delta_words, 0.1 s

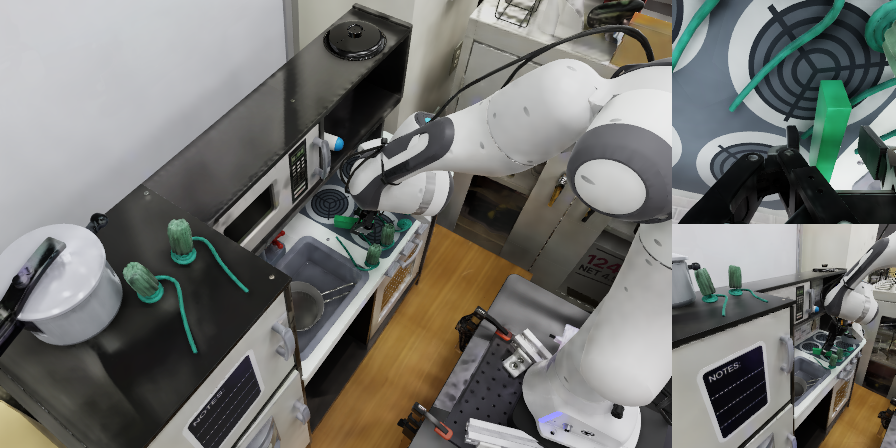R 48 935 687, -35 93 7, -20 0 -98, 48. Camera 964, 0 81 59, 100 0 0

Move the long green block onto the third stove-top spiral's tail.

R right 1 up 2 near 2 tipaway 0 close 1
